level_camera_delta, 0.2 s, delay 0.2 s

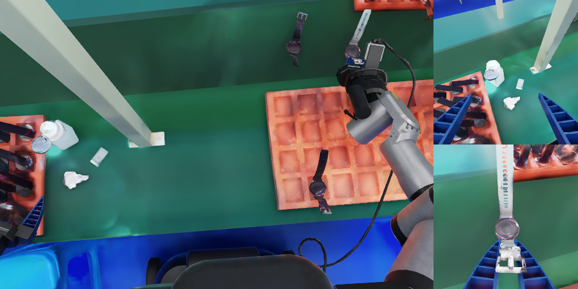R 394 1003 425, 12 63 77, 99 -1 -14, 19. L -426 801 37, 24 56 79, 95 2 -30, 102. Camera 1040, 0 98 18, 100 0 0

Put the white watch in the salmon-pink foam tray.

R494499489500503501481 L500500500500500500501
